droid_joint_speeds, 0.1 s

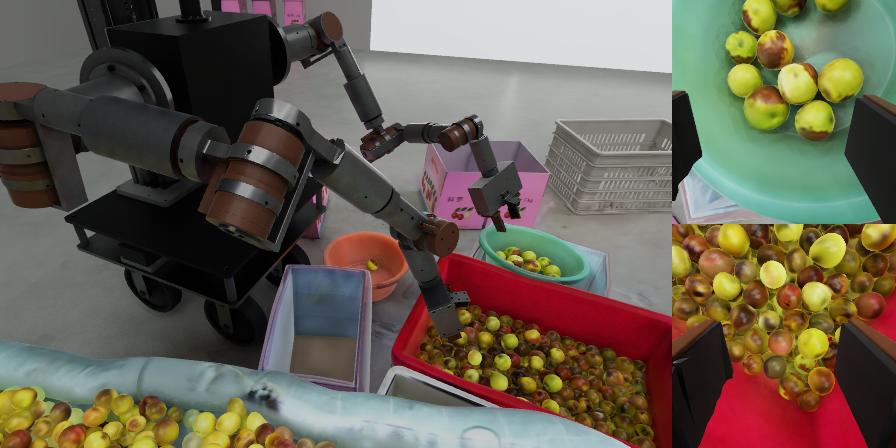R joints -5 82 131 57 -78 23 35, 705 -105 310, 35 23 -91, 51 -86 -2, 47. L joints -119 -83 117 -88 -2 87 -11, 769 314 328, 49 0 -87, -41 -88 -23, 58. Torso joints 13. Base. Camera 741 -725 952, -35 75 -56, 90 43 0

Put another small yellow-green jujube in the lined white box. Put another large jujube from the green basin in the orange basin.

[-0.11, 0.04, -0.01, -0.12, -0.07, -0.21, 0.00, 0.36, -0.02, -0.08, 0.00, 0.23, 0.12, -0.20, -0.15, 0.20, 0.000, 0.000, 0.000, 0.00]
